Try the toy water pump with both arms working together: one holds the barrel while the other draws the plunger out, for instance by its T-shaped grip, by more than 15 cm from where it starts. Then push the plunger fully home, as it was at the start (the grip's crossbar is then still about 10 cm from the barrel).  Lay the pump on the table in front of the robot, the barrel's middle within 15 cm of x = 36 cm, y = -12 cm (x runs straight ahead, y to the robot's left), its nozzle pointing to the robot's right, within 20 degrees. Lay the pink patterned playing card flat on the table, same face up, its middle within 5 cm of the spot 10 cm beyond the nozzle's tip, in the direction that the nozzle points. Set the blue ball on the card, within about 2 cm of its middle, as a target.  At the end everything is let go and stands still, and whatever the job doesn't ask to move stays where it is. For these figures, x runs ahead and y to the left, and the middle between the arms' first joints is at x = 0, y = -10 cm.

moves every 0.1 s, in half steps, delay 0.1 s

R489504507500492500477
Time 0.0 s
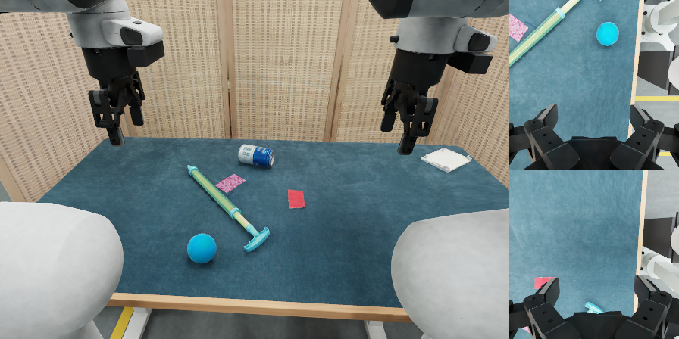C533 R569565365498600500496500400085e565481247 L444564371500600499495499400085e440479253

R477510514500486500477
R454518526500472500478
R435528537500462500494
R421538546498454500500
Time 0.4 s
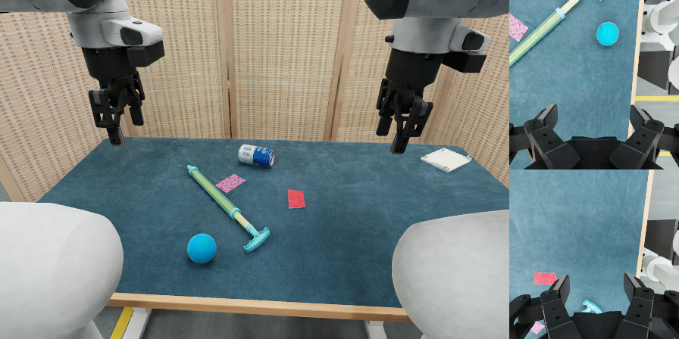C533 R566565366498600501504501400062e566480247 L444564371500600499495499400085e440479253

R416546551496452500500
R414548555494450500500
R414546557494450500500
R412544559494450502500
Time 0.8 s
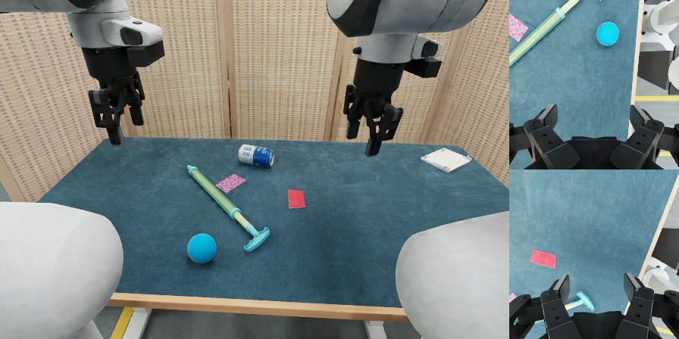C533 R555570372500600502528502404062e569477255 L444564371500600499495499400085e440479253

R412542559494450502500
R410542557494450502500
R410542555494452502500
R410542555494452502500
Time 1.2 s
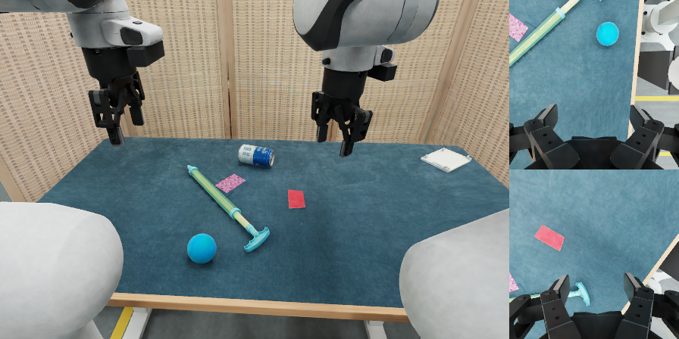C533 R543575379500600501552501415062e568474267 L444564371500600499495499400085e440479253

R410544555494452502500
R410544555496450502500
R410544555496450502500
R410546555496450502500
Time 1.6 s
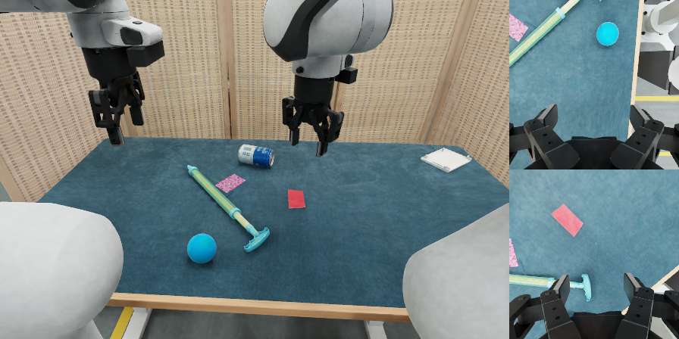C533 R531579386500600501572501431062e566472279 L444564371500600499495499400085e440479253

R410544555496450502500
R412546557496450500500
R412546557496450500500
R412546557496450500500
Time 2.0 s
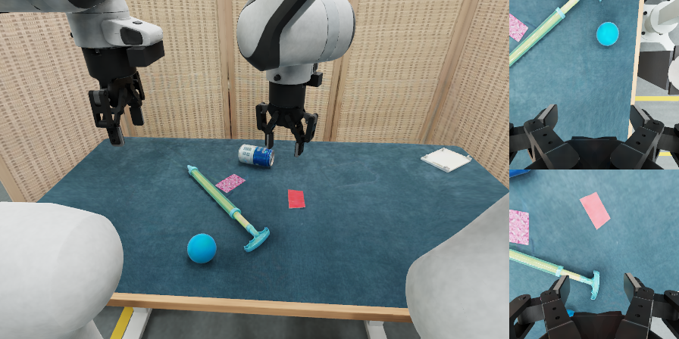C533 R519584392500600501587501451062e562472291 L444564371500600499495499400085e440479253

R414546559498450500500
R414546559498450498500
R416548559498450498500
R416548559500450498500
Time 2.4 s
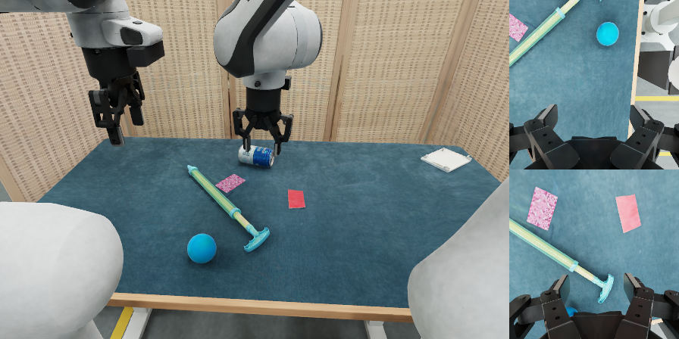C533 R507589399499600500597501474062e557475303 L444564371500600499495499400085e440479253

R416548561500448498500
R418550561500448498500
R418552561500448498500
R418556561500448498500
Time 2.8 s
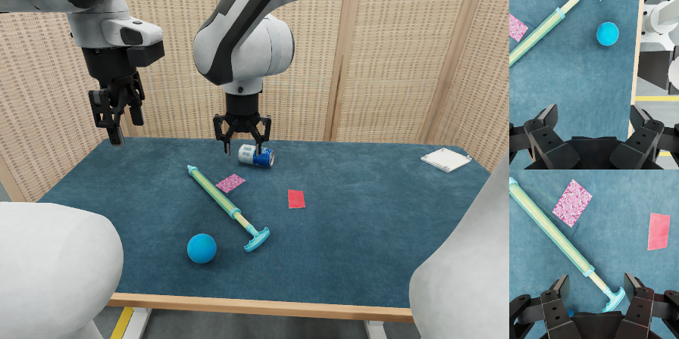C533 R495594405499600499600501500062e551479313 L444564371500600499495499400085e440479253

R420558558500450498500
R420562556500450498500
R422566554502450498500
R443552543502464498500
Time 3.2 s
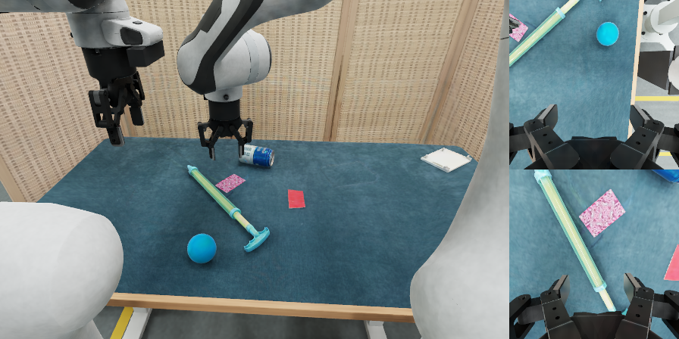C533 R484600412499600499597501525062e546485323 L444564371500600499495499400085e440479253

R451550540500466498500
R457546535500468498500
R459544535502468498500
R468536527502476498500
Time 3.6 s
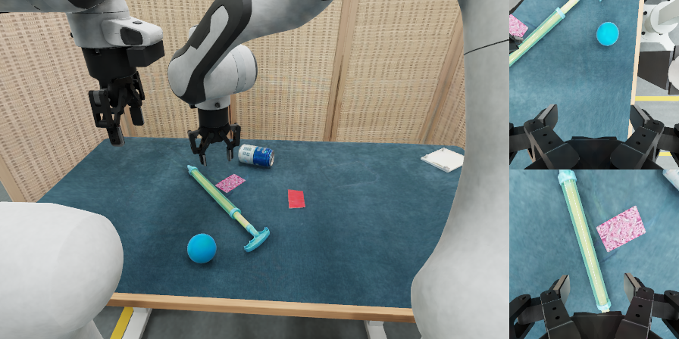C533 R477606416499600499591501541062e542491331 L444564371500600499495499400085e440479253

R472536522500478498500
R473534520500480498500
R477532520500482498500
R479530518500484498500
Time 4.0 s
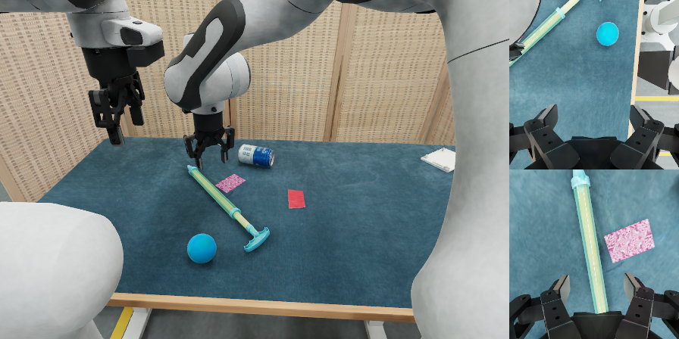C533 R474610418499600499587501550062e540495334 L444564371500600499495499400085e440479253

R481530516500486498500
R481528516500486498500
R485524513500488498500
R485524511500488498500
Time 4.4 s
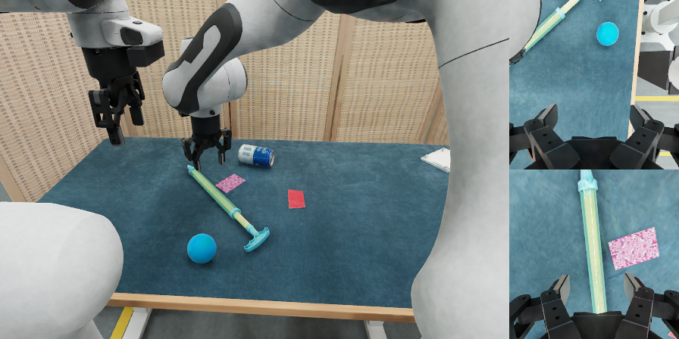C533 R472612420499600499584501554062e539497336 L444564371500600499495499400085e440479253

R487524511502488498500
R489520509502492498500
R491518509500494498500
R491514509
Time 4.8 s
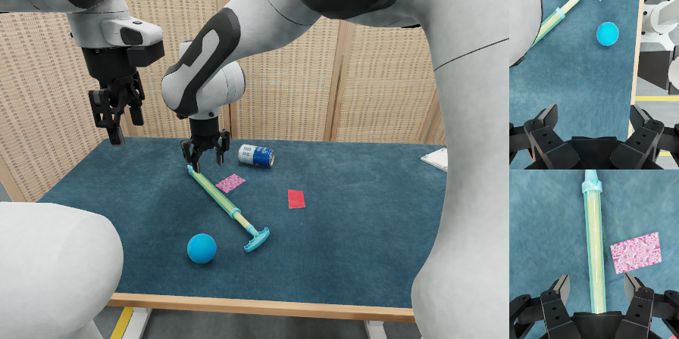C533 R471614420499600499582501557062e539499337 L444564371500600499495499400085e440479253

R493514509
R494514506
R494514506
R496512504
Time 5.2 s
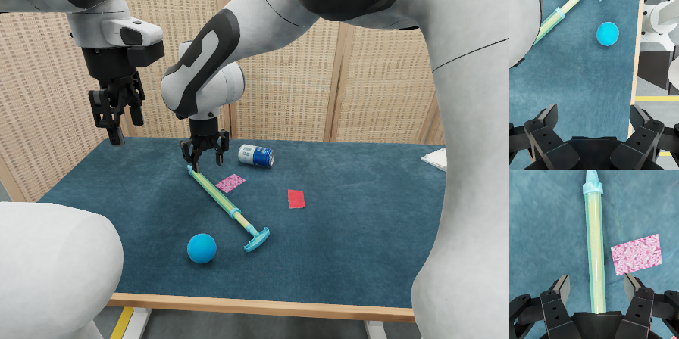C533 R470614421499600500582501558062e538499338 L444564371500600499495499400085e440479253

R496508504
R498504502
hold
R502496500
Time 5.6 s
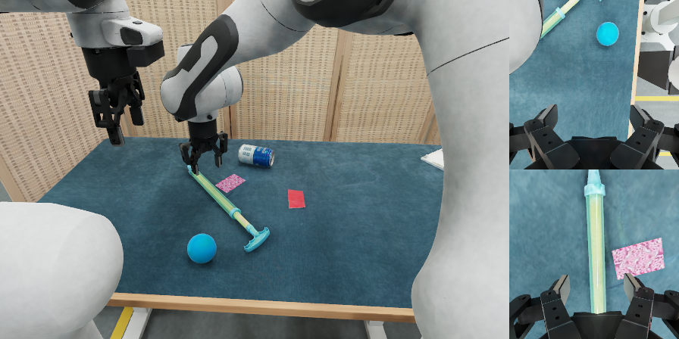C533 R469616422500600499581501559062e538501339 L444564371500600499495499400085e440479253

R504496498
R504496498
R504498498
R504498498
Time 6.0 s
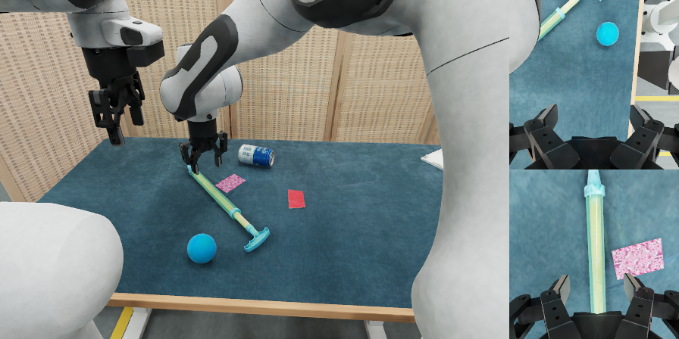C533 R469616422500600499581501559062e538501339 L444564371500600499495499400085e440479253

R504498498
R504498498
R504498498
R504498498
R504498498
R504498498
R502498498
R502498496
R502498496
R502498496
R502498496
R502498498
R502512498
R502524498
R502548500
R498566504
R495566508
R491568515
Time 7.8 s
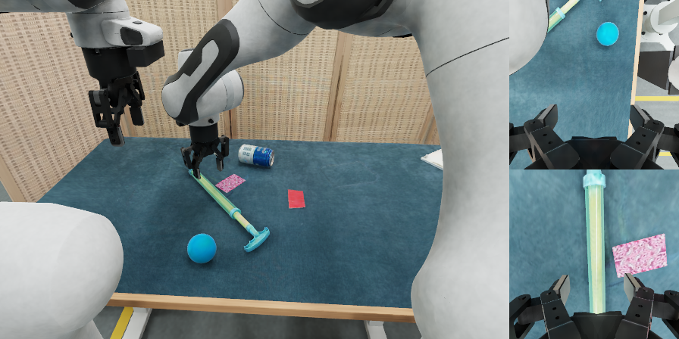C533 R471620420501600498580500560062e538502340 L444564371500600499495499400085e440479253

R489564517
R489558519504504502500
R489550519504504502500
R488544521504504502500
